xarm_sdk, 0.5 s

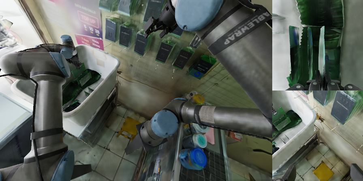R 370 -353 435, 48 3 -88, 2 -100 -2, 88. L 848 89 -132, -1 0 -100, 72 69 -1, 9. Camera -59 -40 663, 49 -36 -80, -37 -91 19
right.set_servo_cartesian([369.5, -352.8, 435.3, -179.0, -28.6, 0.9])
right.set_gripper_position(850)
left.set_servo_cartesian([847.6, 88.7, -132.5, -179.7, -0.5, 134.0])
left.set_gripper_position(83)

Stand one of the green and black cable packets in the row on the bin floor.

left.set_servo_cartesian([839.0, 79.6, -105.4, -179.8, -0.2, 132.7])
left.set_gripper_position(0)
